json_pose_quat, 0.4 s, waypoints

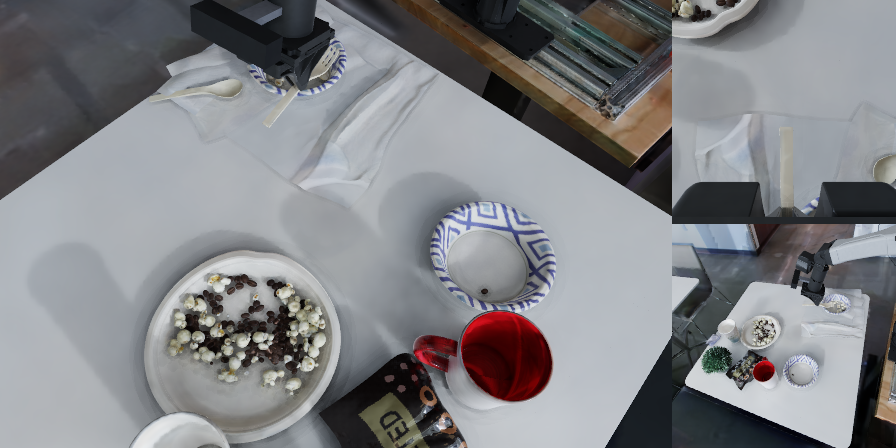R 377 -38 111, 28 6 -96, 24 -97 1, 8. Camera 648 329 578, -31 -34 -88, -74 67 0
{"arm": {"position": [0.377, -0.038, 0.111], "rotation": [0.010, -0.982, -0.123, -0.143], "gripper": 0.008}}

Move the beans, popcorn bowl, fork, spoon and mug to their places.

{"arm": {"position": [0.294, 0.033, 0.095], "rotation": [0.008, -0.988, -0.068, -0.140], "gripper": 0.003}}
